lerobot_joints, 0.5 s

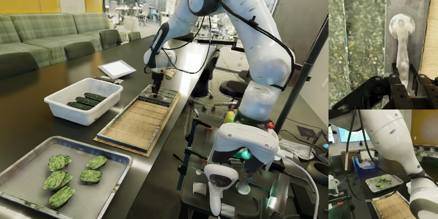R joints -16 45 -12 -108 18 151 -47, 539 -300 53, 0 -1 -100, -12 99 -1, 19. Camera 123 716 586, 28 -82 -50, -92 -38 12
{"j1.pos": -16.0, "j2.pos": 44.5, "j3.pos": -12.3, "j4.pos": -108.3, "j5.pos": 17.9, "j6.pos": 151.3, "j7.pos": -47.5, "grip.pos": 22}

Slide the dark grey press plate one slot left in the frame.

{"j1.pos": -16.1, "j2.pos": 44.0, "j3.pos": -12.1, "j4.pos": -109.0, "j5.pos": 17.6, "j6.pos": 151.2, "j7.pos": -47.2, "grip.pos": 0}
